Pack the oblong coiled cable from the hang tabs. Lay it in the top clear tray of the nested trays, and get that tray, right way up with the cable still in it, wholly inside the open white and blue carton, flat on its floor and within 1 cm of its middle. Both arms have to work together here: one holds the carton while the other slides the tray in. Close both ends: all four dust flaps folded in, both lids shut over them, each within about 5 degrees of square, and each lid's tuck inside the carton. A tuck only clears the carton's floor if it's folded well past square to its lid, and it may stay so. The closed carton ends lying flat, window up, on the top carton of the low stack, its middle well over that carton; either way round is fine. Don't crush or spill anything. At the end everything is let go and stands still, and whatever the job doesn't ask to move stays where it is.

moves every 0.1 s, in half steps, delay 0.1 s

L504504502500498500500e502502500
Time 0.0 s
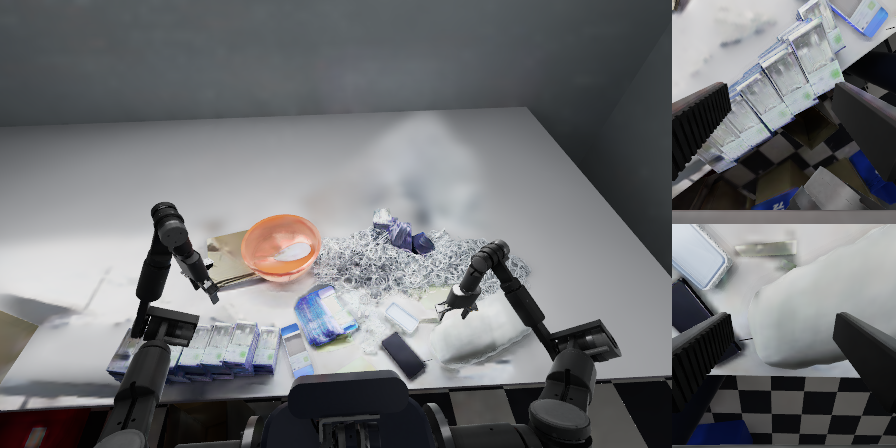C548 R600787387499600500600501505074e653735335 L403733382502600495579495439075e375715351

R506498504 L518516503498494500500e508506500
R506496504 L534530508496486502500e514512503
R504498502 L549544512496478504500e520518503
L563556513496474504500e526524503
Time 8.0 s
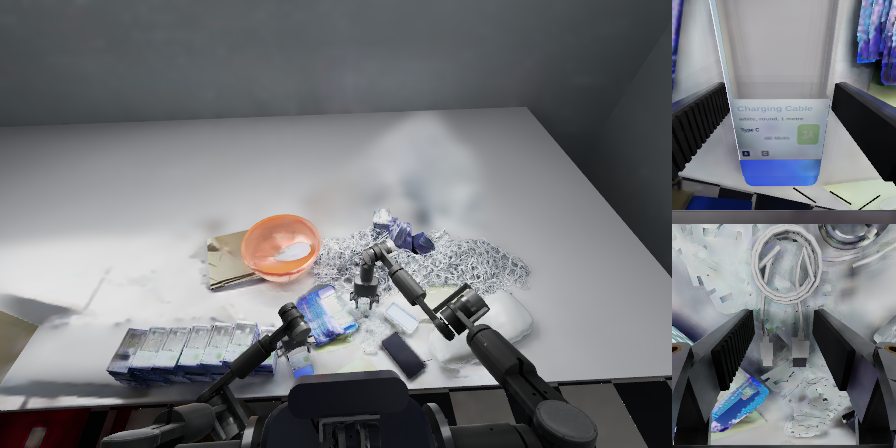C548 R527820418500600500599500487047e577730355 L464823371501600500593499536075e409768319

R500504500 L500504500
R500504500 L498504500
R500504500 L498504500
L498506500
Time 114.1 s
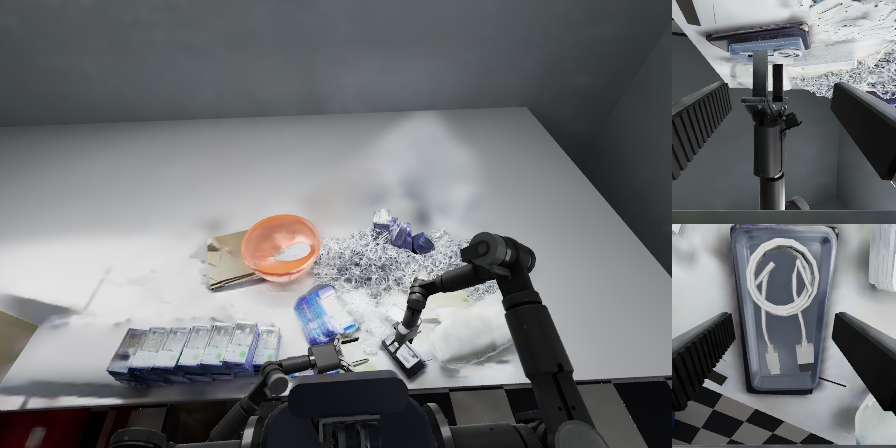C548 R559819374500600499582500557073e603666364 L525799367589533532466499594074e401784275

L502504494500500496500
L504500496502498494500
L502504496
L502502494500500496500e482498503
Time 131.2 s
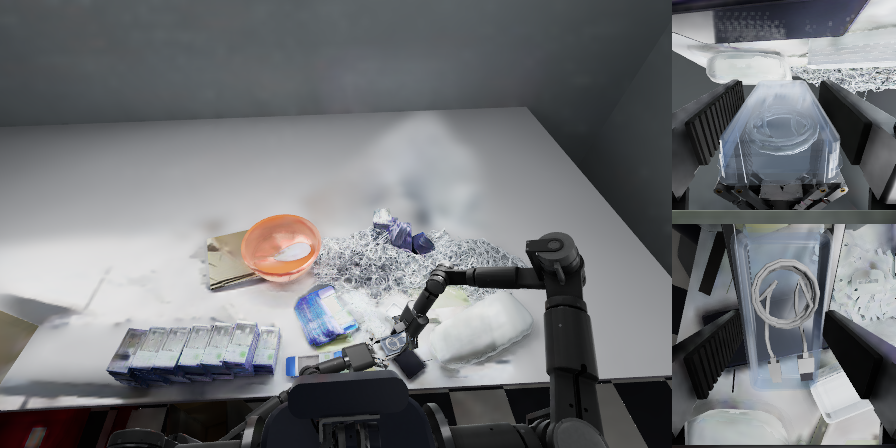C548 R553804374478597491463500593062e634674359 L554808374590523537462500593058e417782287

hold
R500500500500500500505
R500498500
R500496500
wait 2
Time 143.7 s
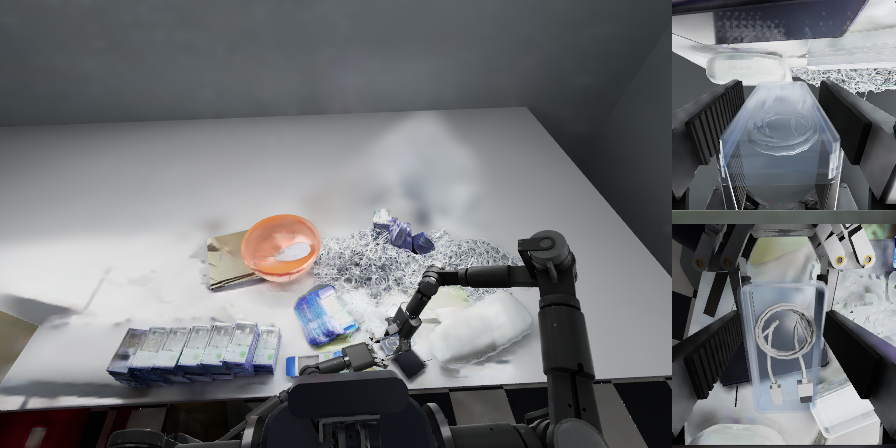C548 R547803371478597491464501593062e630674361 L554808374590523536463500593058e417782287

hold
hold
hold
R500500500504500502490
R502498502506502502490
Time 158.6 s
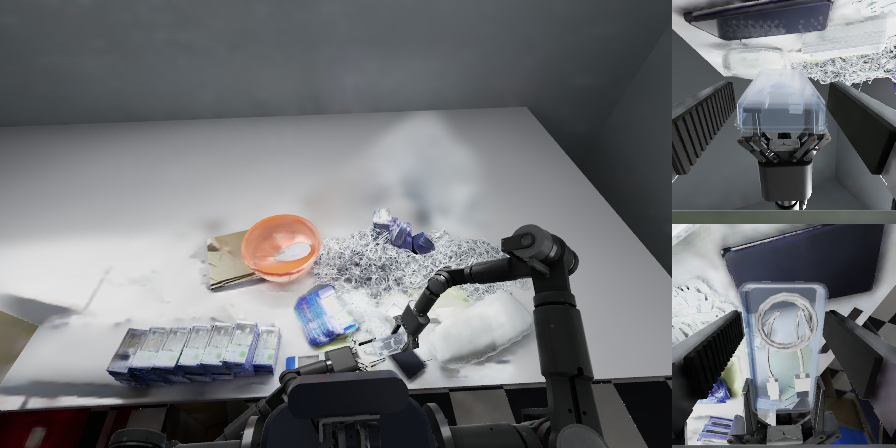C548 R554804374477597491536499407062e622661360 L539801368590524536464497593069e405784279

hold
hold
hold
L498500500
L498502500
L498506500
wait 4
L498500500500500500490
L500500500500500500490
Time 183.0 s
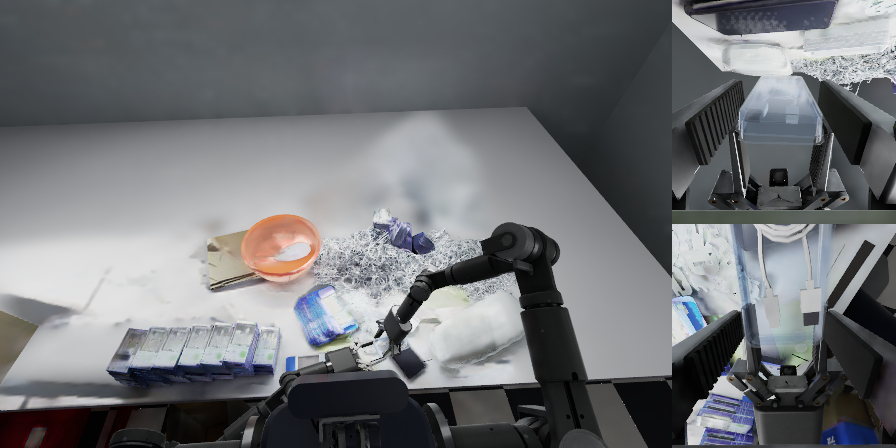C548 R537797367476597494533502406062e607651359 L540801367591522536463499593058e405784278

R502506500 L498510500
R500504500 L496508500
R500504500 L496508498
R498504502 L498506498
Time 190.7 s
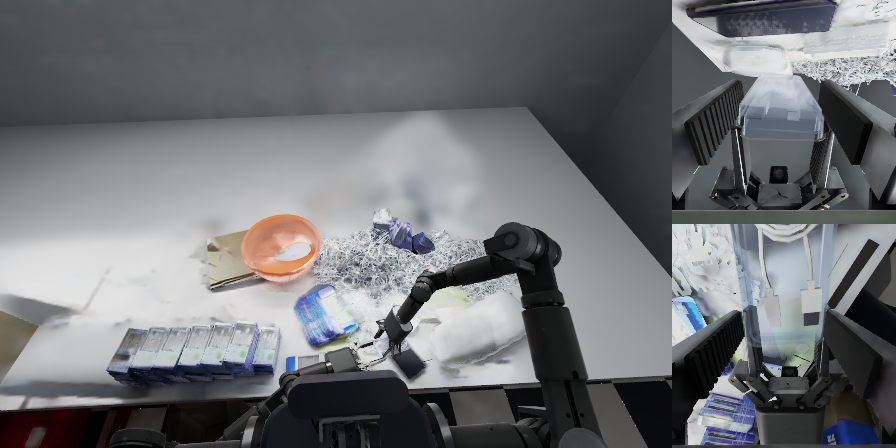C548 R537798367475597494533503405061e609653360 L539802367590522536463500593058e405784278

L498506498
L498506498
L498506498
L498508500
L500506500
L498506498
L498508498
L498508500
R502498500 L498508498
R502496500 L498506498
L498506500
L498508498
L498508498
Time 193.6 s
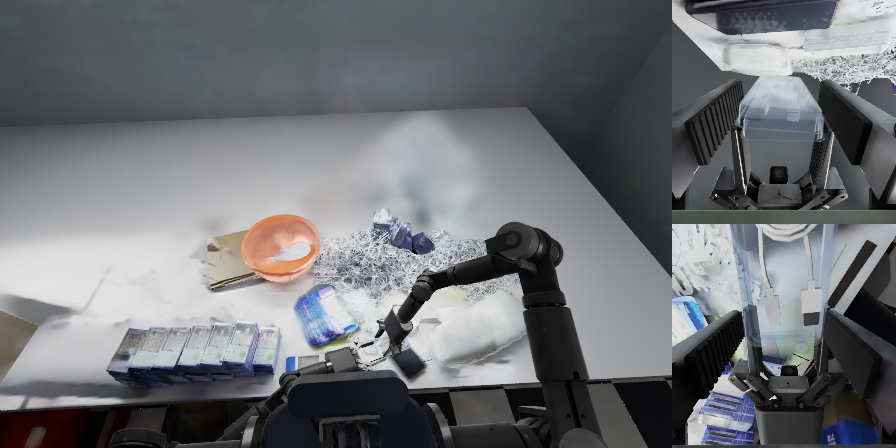C548 R537797367475597494533503406061e610652359 L540801367591522536463500593058e405784278

L498510498
L498510498
L496510498
L496510498
L498510498
L498510500
L498510498
L496510498
L496510498
R500502498 L498510498
R500504498 L498510498
R502504498 L496510498
R502504496 L496510498
R502504494 L498508498
R500504496 L498508500
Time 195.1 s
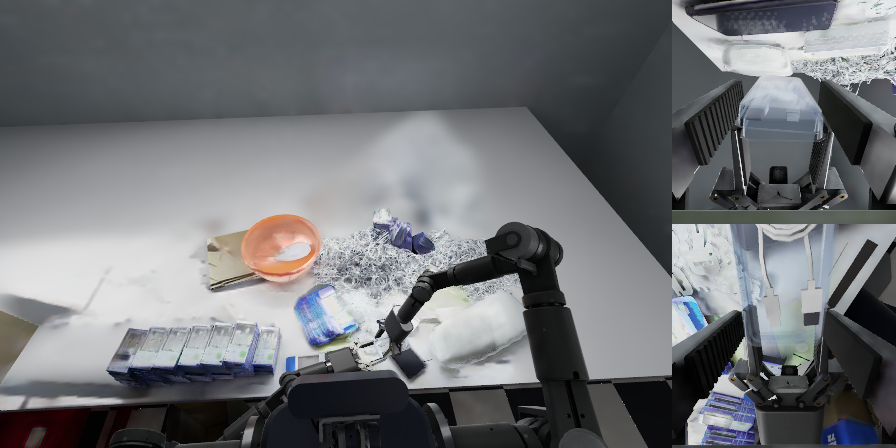C548 R537797367475597495532503405061e610653359 L540801367591522536463500593058e405784278

R500504496 L498508498
R502506494 L498508498
R502504496 L498508500
R502504496500500498490 L496508500
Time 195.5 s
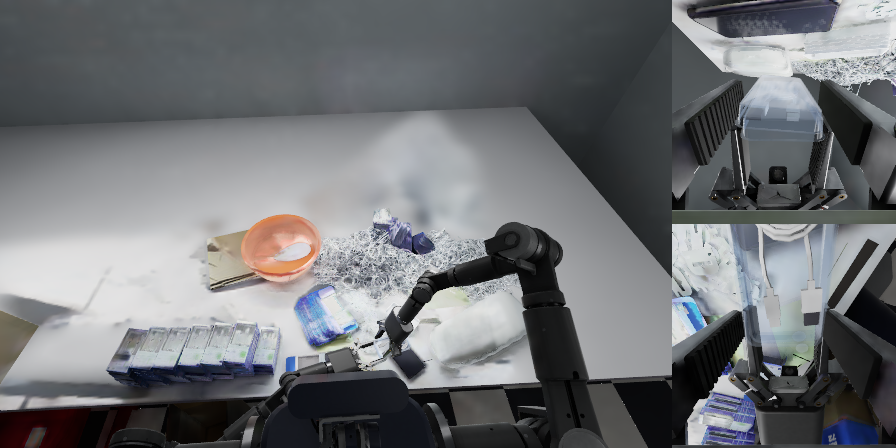C548 R537798367474597495532504405061e609652359 L540802367591522536463500593058e405784278

R502504496 L498506500
R502504494502500498490 L498506500
R500504496 L498506500
R500502496 L498506500
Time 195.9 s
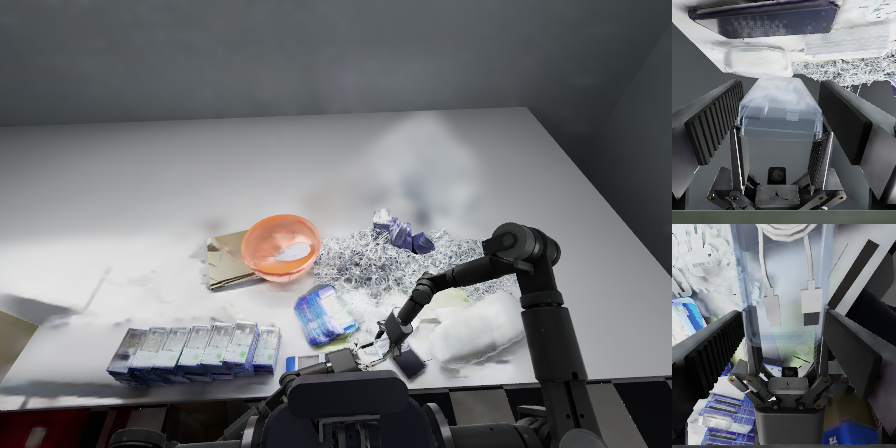C548 R537798366475597496532504405061e608652359 L540802367591523536463500593058e405784278

L498506500
L498504500
L498504500
L498506500
L498506500
L498504500
L498504500
L498506500
L498506500
L496504500
L498504500
R502500498 L498506502
R502500496 L498504502
R502500496 L498504500
L498506500
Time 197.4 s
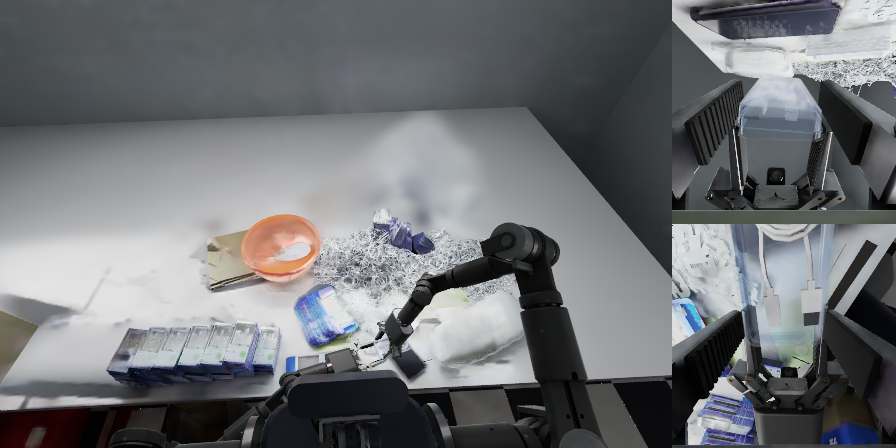C548 R537798366475597496532505405061e607651359 L540802366591523536463500593058e405784277

R502500496500500498490 L498504502
R502500494 L496504502
R502498494 L496506502
R502498494 L496506502
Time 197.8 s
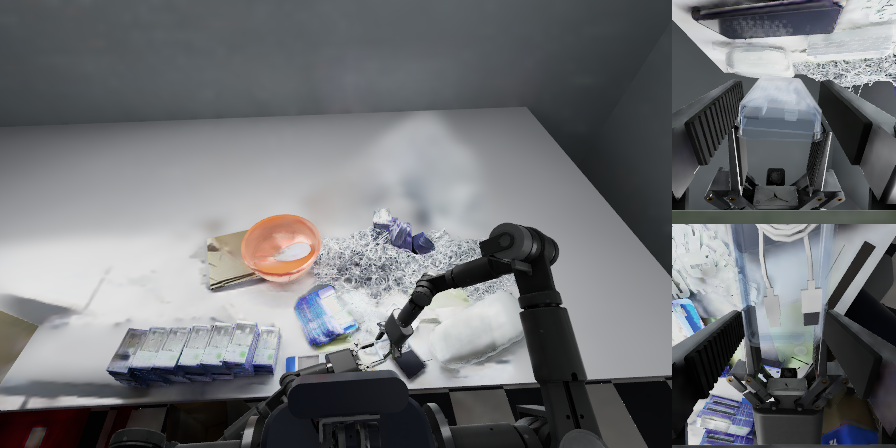C548 R538798365476597497532505405061e606650359 L540802366591523536463500593058e405784277

L496504502
L496506502
L496506504
L496506504
L496506502
L496506502
L496506504
L496506504
L496506504
L496506502
L496506502
L496506504
L496506504
R500496502 L496506504
R500492506 L496506502
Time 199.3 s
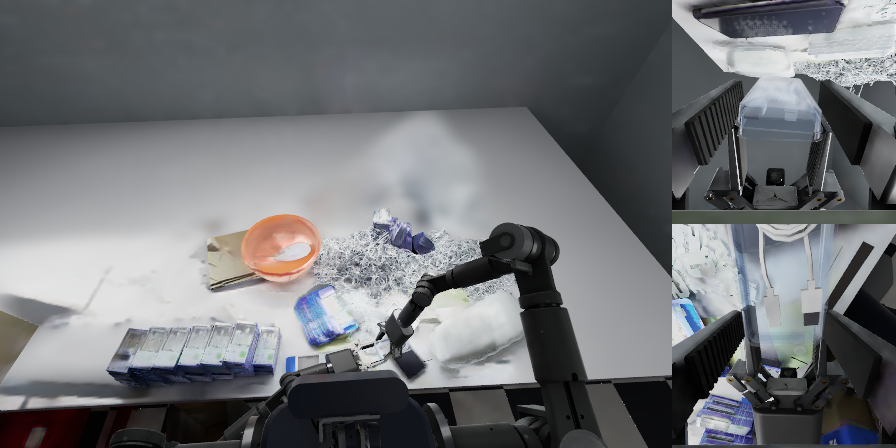C548 R538798365476597497532505405061e606650359 L540802366591522536463501593058e405784277

R500494504 L496506502
L496508504
L496508502
L496508502
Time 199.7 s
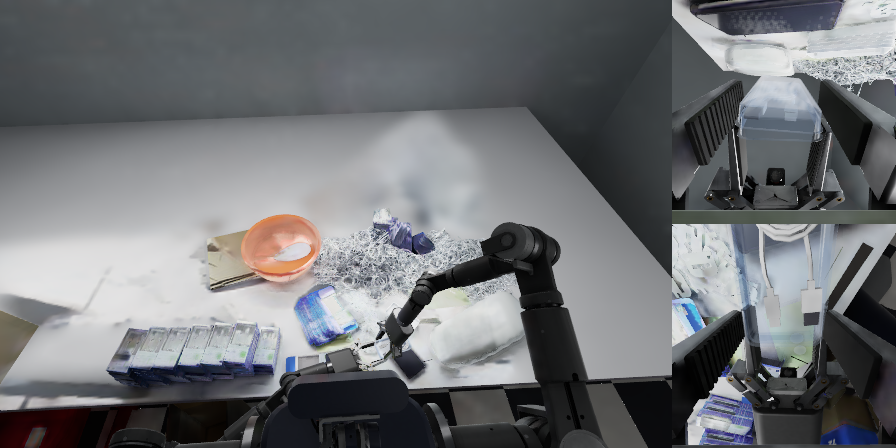C548 R538797366476597497533505406061e607650359 L540801366591522536463501593058e405784278

L496508502
L494510502
L496508502
L496508502
L496510502
L496508502
L496508502
L496508502
L496508502
R500498498 L496510502
R502496498 L496510502
R502496498 L496508502
L494510500
L494510502
L494510502
L496510502
L496512502
L494510502
L494510502
L496510502
L496510502
L494510502
L494510502
L494510502
R500498498 L496510502
R500496498 L496510502
R502496500 L494510502
L494512502
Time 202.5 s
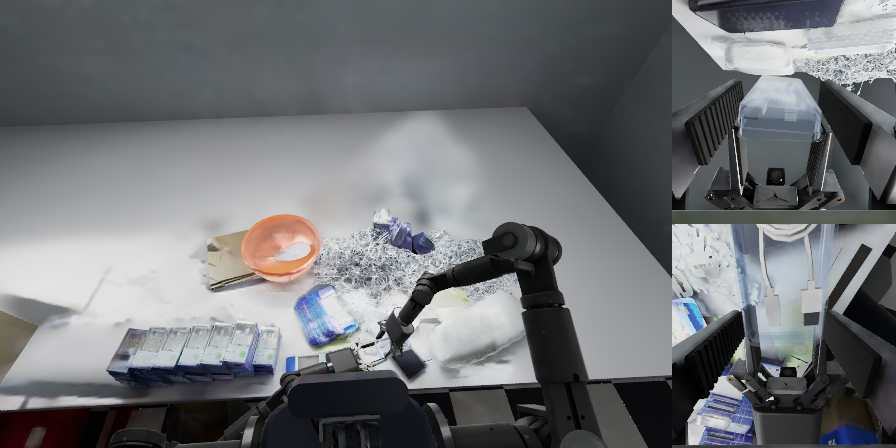C548 R538796366476597497533505406061e607649358 L540800366591522536463501593058e405784278

L494512502
L494512502
L496512502
L494512502
L494512502
L494512502
L494512502
L494512502
L494512502
L494512502
L494512502
R500496498 L494512502
R500494498 L496512500
L494514502
L494514502
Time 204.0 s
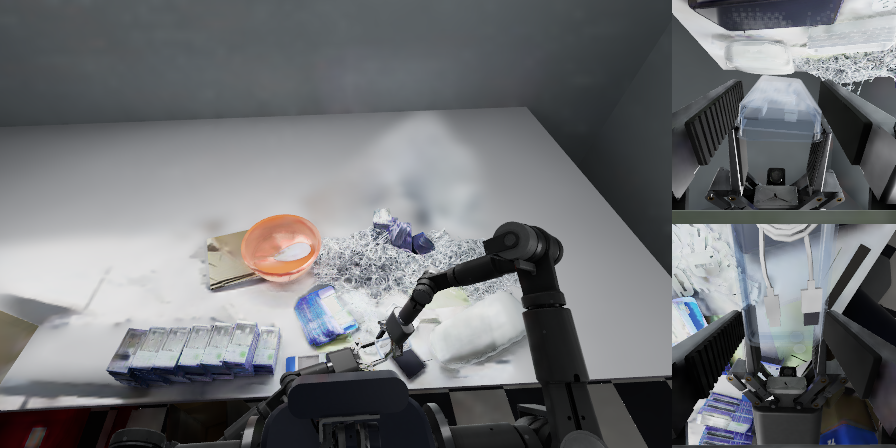C548 R538796366476597497533505406061e607649358 L540800366591521536463500593058e405784277

L494516504
L494516504
L494516502
L494516502
L494516502
L494516504
L494516502
L494516502
L494516504
L494516504
L492516504
R500504500 L494516504
R498508500 L494516502
R498508498 L494514502
R500508498 L494512502
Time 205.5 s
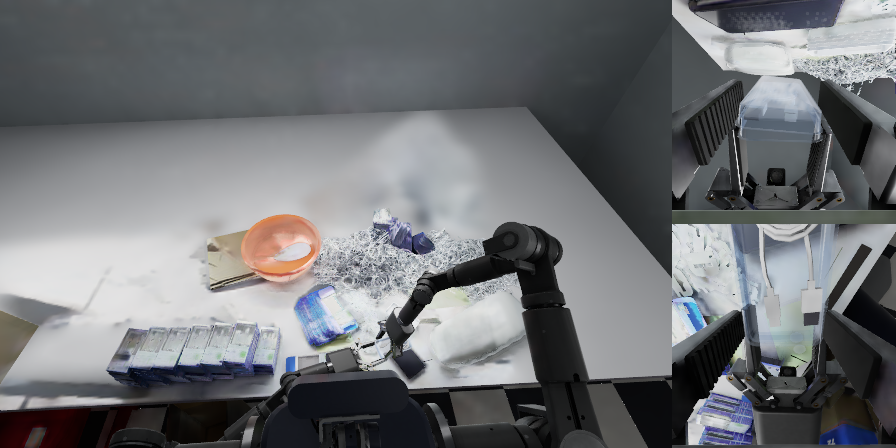C548 R538797366476597497533505406061e607650358 L540801366591522536463500593058e405784277

R500506498 L494510502
R500506498 L496510502
R498506500 L496508502
R498506500 L496506502
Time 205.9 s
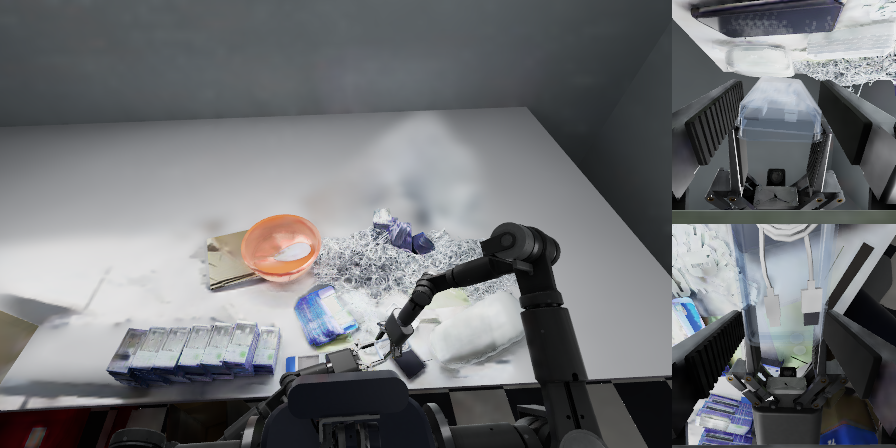C548 R538798366476597497533505406061e607650359 L540802366591523536463500593058e405784277

R500506498 L496506502
R500504498 L496506502
R500504498 L496504502
R500506498 L498504502
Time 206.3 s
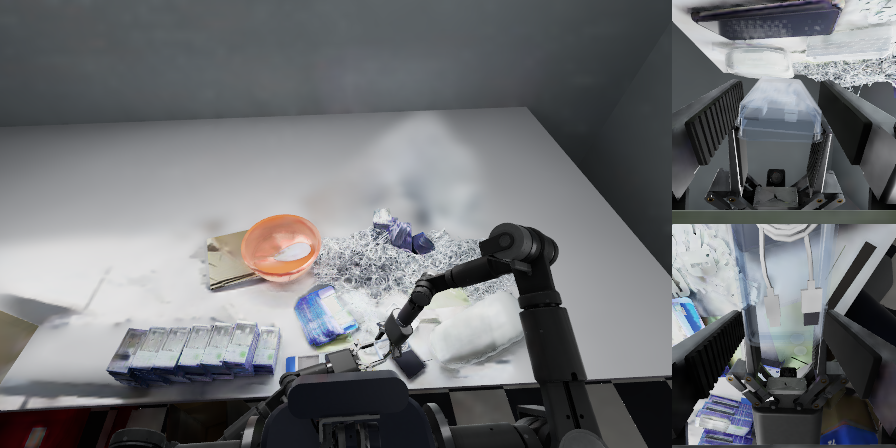C548 R537798366476597497533505406061e606651359 L540803366591523536463500593058e405784277

R500506500 L498504502
R500504498 L498502502
R498504498
R498506498
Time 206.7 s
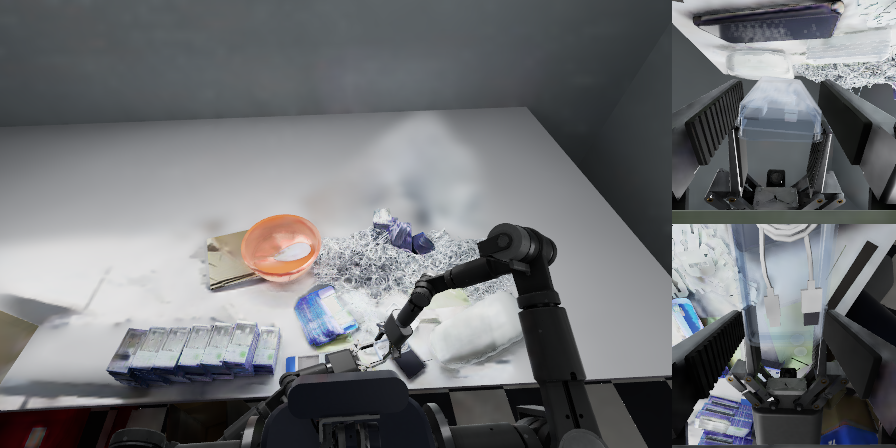C548 R537799366476597497533505406061e606651359 L539803366590524535463501593058e405784277

R500506498
R500504498
hold
hold
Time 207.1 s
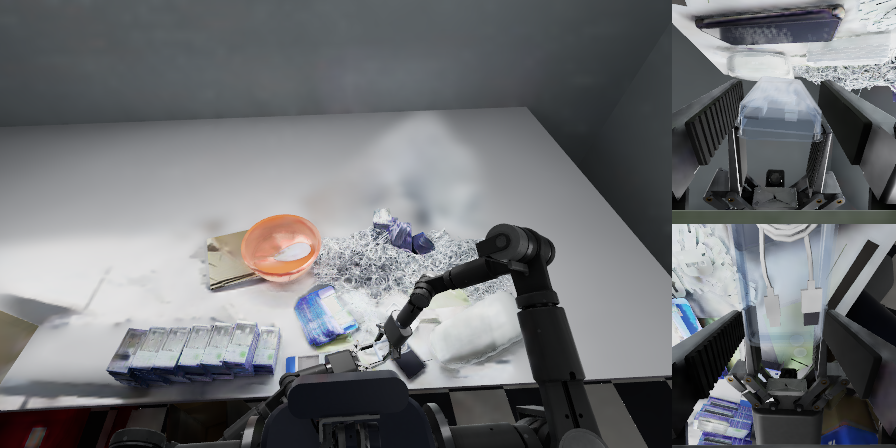C548 R537800365476597497533505406061e605652360 L539804366590524535463502593058e405784277

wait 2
R500500502500500498490
R498500502
R498498504
R498498504
R498500506
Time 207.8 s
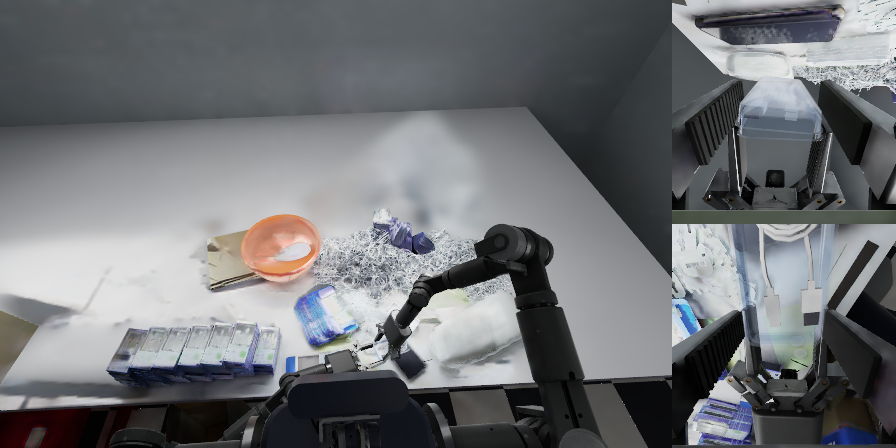C548 R537800365477597496533504406061e604652360 L539804366590524536463502593058e405784277

R500500506
R500500504
hold
hold
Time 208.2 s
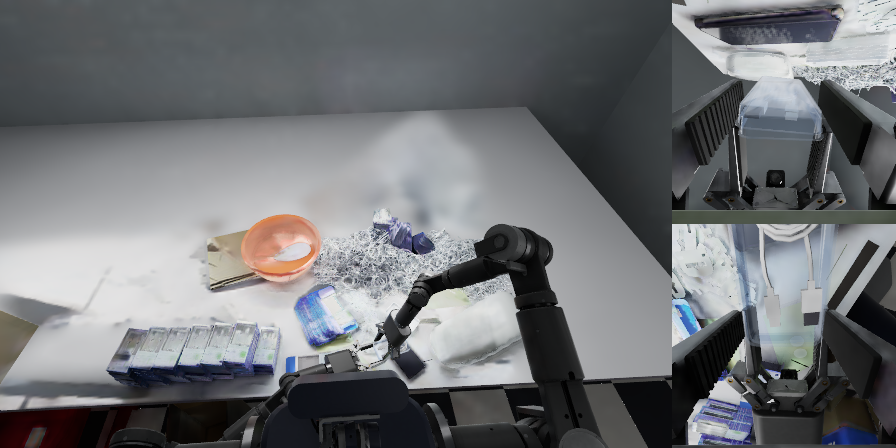C548 R537800366477597496533504406061e604652360 L539804366590524536463502593058e405784277

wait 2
R500500502502500500514
R500500502502500500514
R500500500500500500512
R500500500500498500505
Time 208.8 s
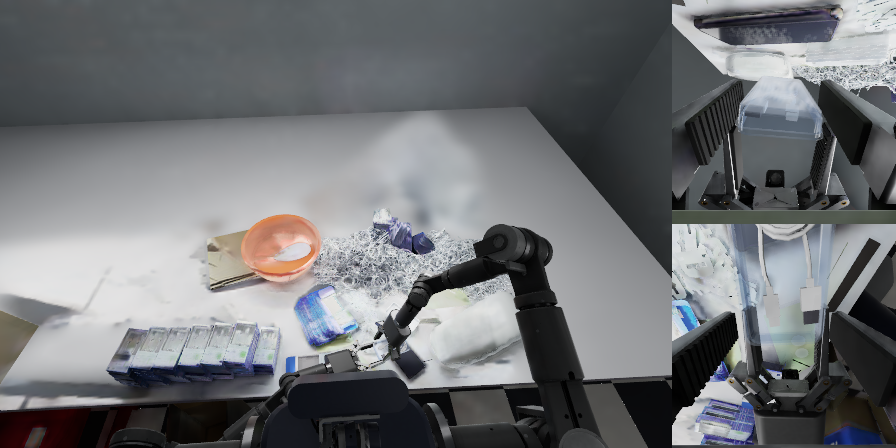C548 R537800366477597496532504405072e604652360 L539804366590524536463502593058e405784277

hold
hold
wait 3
R512500505
R522502507
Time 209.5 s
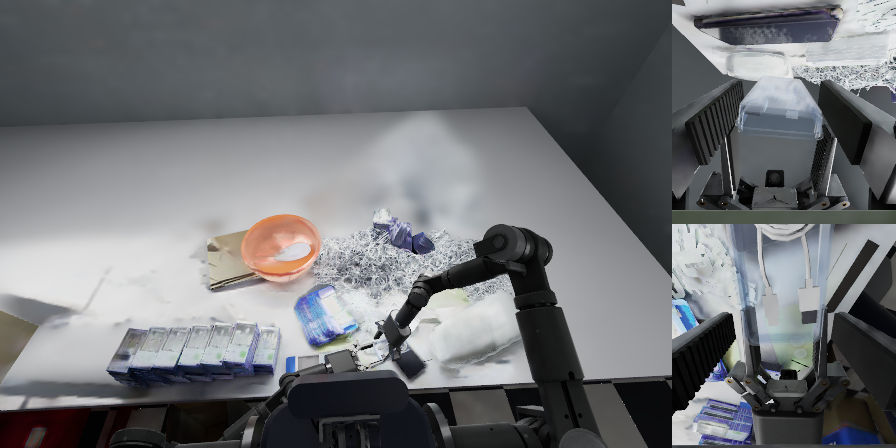C548 R537800366477597496533504406073e605652360 L539804366590524536463502593058e405784277

R524502507
R516502505
R516502507
R518502507
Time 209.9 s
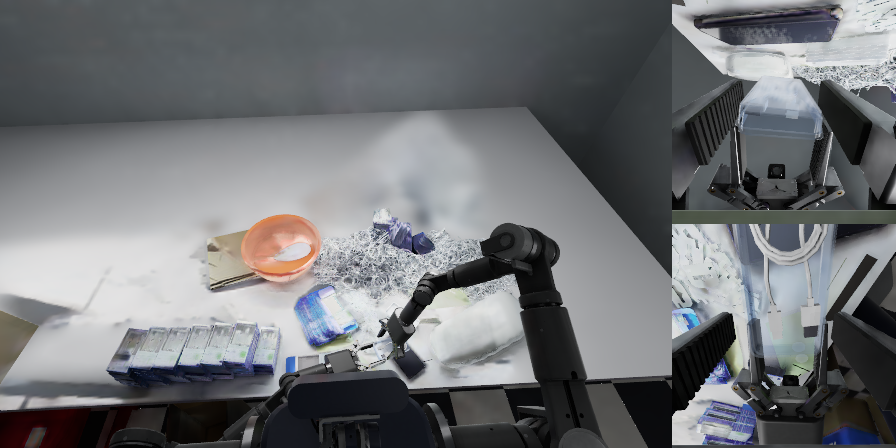C548 R541800367477597497533504406073e609652360 L539804366590524536463502593058e405784277

R518504507
R516504505
R516504505
R514502505
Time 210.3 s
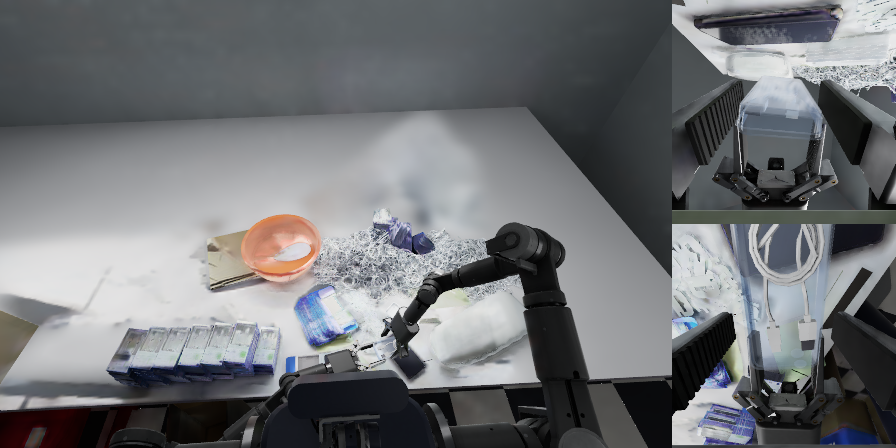C548 R544801368477597496533504406073e612653359 L539804366590524536463502593058e405784277

R512502505
R512502505
R508502502
R508502502
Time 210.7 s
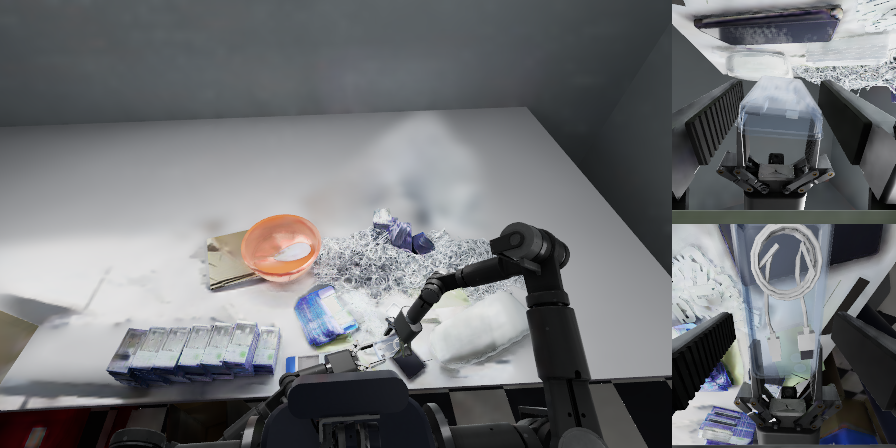C548 R546801369477597496532504405073e614654359 L539804366590524536463502593058e405784277

R508502502
R508502502
R508502502
R506502502
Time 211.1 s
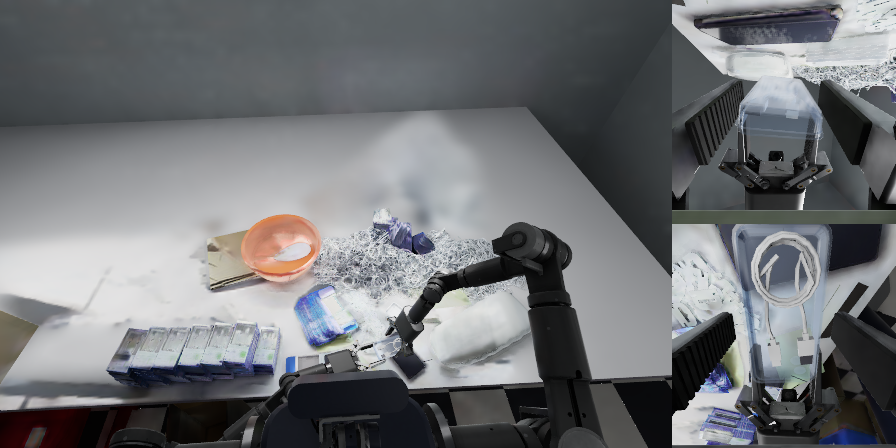C548 R548801370477597496532504406073e615654359 L539804366590524536463502593058e405784277

R506502502
R506502502
R506502502
R504502502
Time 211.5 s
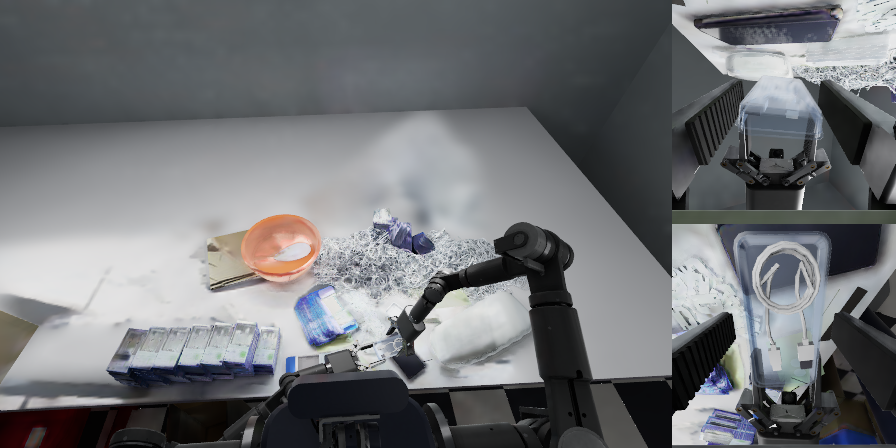C548 R549802370477597496532504406073e616655359 L539804366590524536463502593058e405784277

R504502500
R504500500
R506500502
R506502502
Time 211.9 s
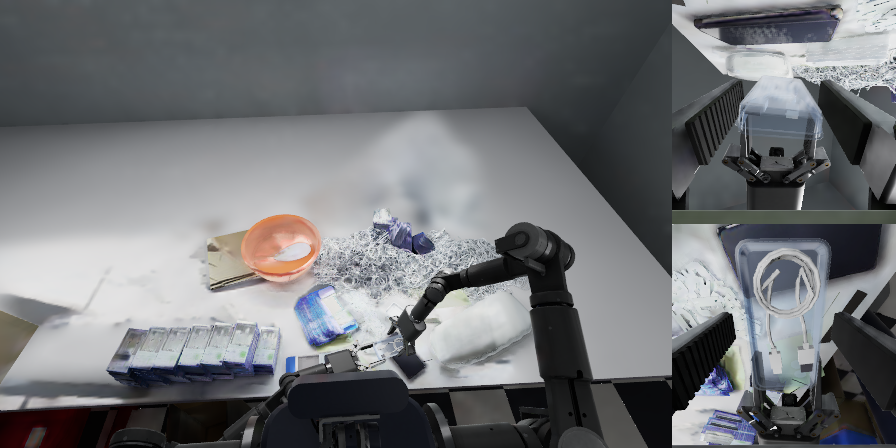C548 R550802370477597496533504406073e617655359 L539804366590524536463502593058e405784277

R504502500
R504502502
R506502502
hold
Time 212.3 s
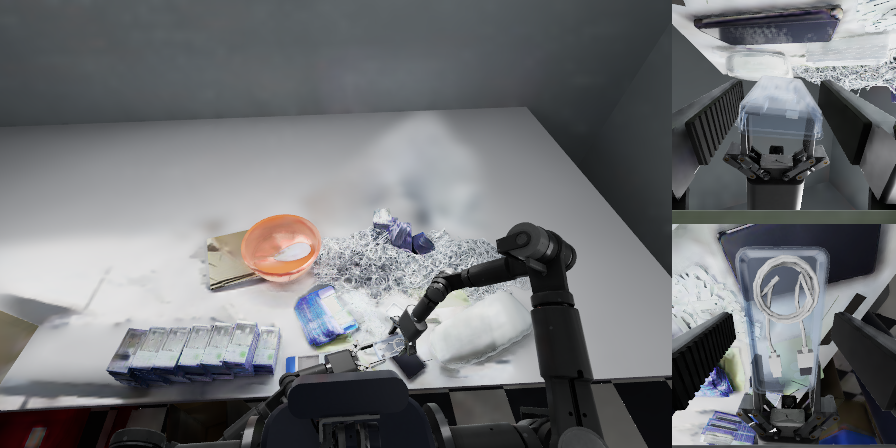C548 R551802371477597496532504405073e618655359 L539804366590524536463502593058e405784277

hold
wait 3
R498500500504502500500
R496502500
R496502498506500500500
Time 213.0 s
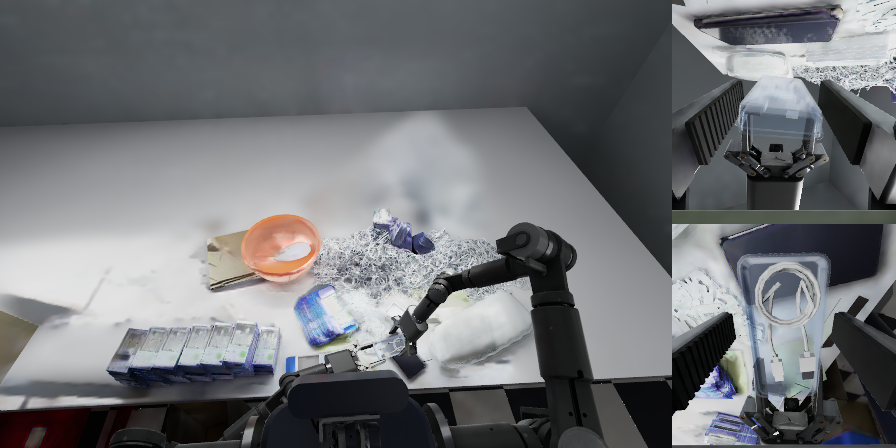C548 R551803371477597498532505405073e617654359 L539804366590524536463502593058e405784277

R494502500508500500500
R496500498506500500500
R496500498504502500500
R496502498506502502500
